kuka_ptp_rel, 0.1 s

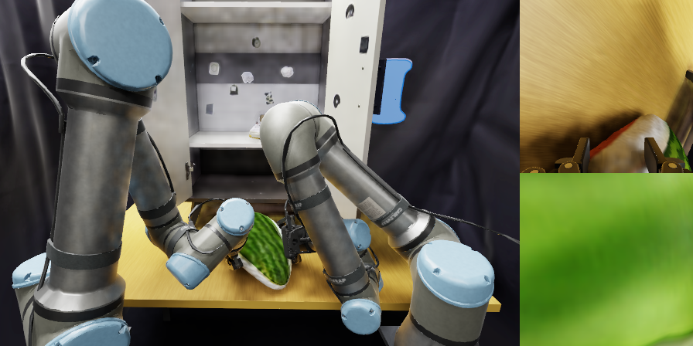R joints -19 -141 -157 88 62 -65, 373 -59 67, 68 60 -42, 43 14 89, 50. L joints -138 -104 -149 11 129 -157, 296 90 74, 71 19 -68, 57 42 70, 50. Camera -457 -2 532, 96 -1 -28, -1 -100 1

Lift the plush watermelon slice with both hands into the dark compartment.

R: PTP_REL {A1 0.07, A2 -0.05, A3 0.03, A4 0.00, A5 -0.08, A6 0.04}
R: GRIP(49.9)
L: PTP_REL {A1 0.01, A2 -0.09, A3 0.03, A4 0.05, A5 0.00, A6 0.01}
L: GRIP(50.1)
